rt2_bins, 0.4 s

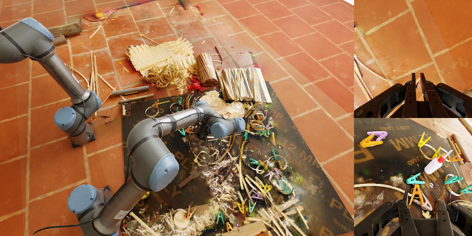R 637 -83 52, -51 54 -67, 33 84 43, 46. L -183 812 278, 0 0 -100, -86 50 0, 12. Camera 311 -507 1051, 23 47 -85, 89 -45 0

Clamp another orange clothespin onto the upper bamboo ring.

0 130 132 118 119 129 124 121 128 128 128 128 128 128 222
